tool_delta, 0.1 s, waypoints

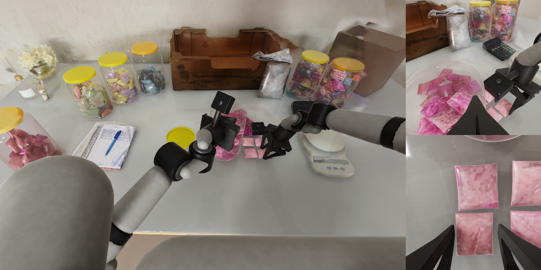R 225 569 461, -38 93 -1, 2 2 100, 46. L 89 387 426, 61 23 75, 77 0 -63, 0. Base. Camera 586, 0 72 69, 100 0 0

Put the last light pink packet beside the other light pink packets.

R500502500500500500501 L489501500500498500500 B500500500
